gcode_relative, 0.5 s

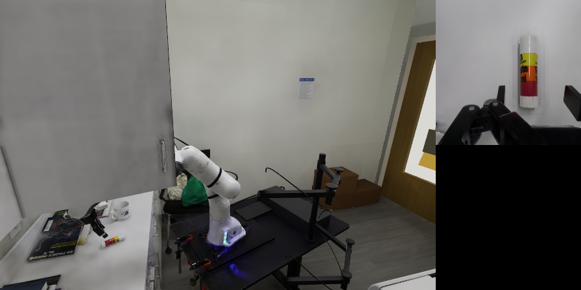R 549 -259 87, -41 -6 -91, -9 100 -3, 71. Camera 563 863 857, -51 -81 -29, -84 54 0

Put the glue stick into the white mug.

G91 G1 X-0.2 Y0.7 Z0.4 A0.2 B0.0 C0.1 S69.8
